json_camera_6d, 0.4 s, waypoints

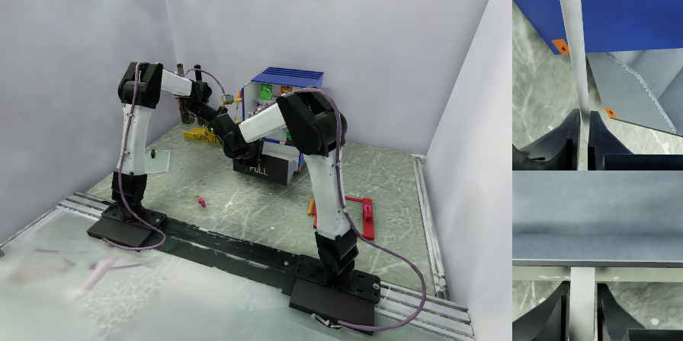R 3 -33 955, 40 -3 92, 89 25 -38, 12. L -108 -134 1090, 84 50 22, 33 -14 -94, 4. Camera 627, 0 -82 -58
{"right": {"position": [0.003, -0.033, 0.955], "rotation": [0.218, -0.968, -0.124, 0.890, 0.250, -0.382], "gripper": 0.012}, "left": {"position": [-0.108, -0.134, 1.090], "rotation": [0.437, -0.856, 0.276, 0.327, -0.135, -0.935], "gripper": 0.004}}

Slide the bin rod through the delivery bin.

{"right": {"position": [0.011, -0.033, 0.957], "rotation": [0.185, -0.976, -0.112, 0.922, 0.212, -0.323], "gripper": 0.000}, "left": {"position": [-0.107, -0.134, 1.090], "rotation": [0.437, -0.856, 0.277, 0.327, -0.136, -0.935], "gripper": 0.000}}
